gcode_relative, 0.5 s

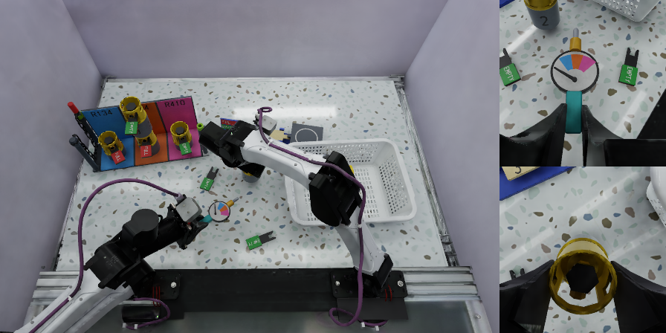R 335 6 102, 55 -34 -77, -55 -84 -2, 56. L 144 140 122, 57 -73 -37, -79 -61 0, 18. Camera -165 19 967, 49 -1 -87, -1 -100 0

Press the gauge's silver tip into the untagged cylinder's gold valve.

T1 G91 G1 X0.7 Y0.4 Z0.1 A-0.2 B0.0 C0.0 S46.0
T2 G91 G1 X0.0 Y0.0 Z0.0 A0.0 B0.0 C0.0 S0.0
